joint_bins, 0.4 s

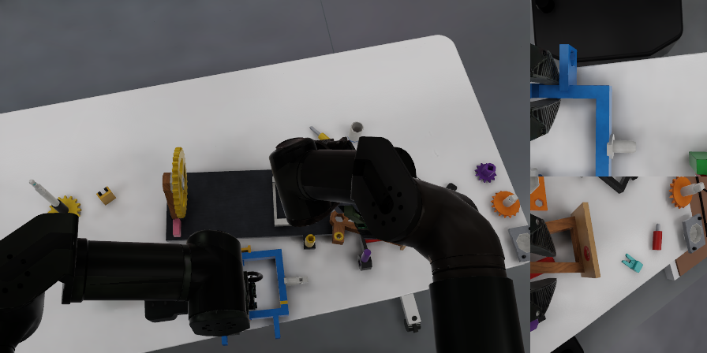R joints -96 -10 141 -70 125 -70 -56, 403 -307 61, -37 -46 -81, -89 44 15, 25. L joints -88 12 -113 -105 -96 -69 -5, 289 12 23, -3 0 -100, 100 -8 -3, 14. Camera 149 -28 1099, 36 -7 -93, -18 -98 0

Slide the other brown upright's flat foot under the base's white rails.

135 128 130 133 129 130 129 68 128 128 128 128 128 128 128 3
